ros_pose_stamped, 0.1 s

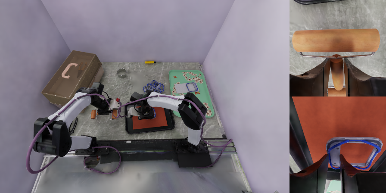R 193 -51 49, -7 3 -100, 98 16 -7, 22. L 215 221 94, 1 -45 -89, -100 -4 1, 23. Camera -120 9 862, 50 -3 -86, -2 -100 2
right_pose: {position: {x: 0.1935, y: -0.0514, z: 0.0486}, orientation: {x: -0.647, y: -0.761, z: 0.012, w: 0.037}}
right_gripper: {position: 0.0218}
left_pose: {position: {x: 0.2152, y: 0.2206, z: 0.0945}, orientation: {x: 0.701, y: -0.675, z: 0.162, w: 0.164}}
left_gripper: {position: 0.0226}

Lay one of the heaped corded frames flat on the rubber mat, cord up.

right_pose: {position: {x: 0.1901, y: -0.0449, z: 0.0347}, orientation: {x: -0.696, y: -0.718, z: 0.007, w: 0.001}}
right_gripper: {position: 0.0000}
left_pose: {position: {x: 0.2152, y: 0.2206, z: 0.0945}, orientation: {x: 0.701, y: -0.675, z: 0.163, w: 0.164}}
left_gripper: {position: 0.0000}
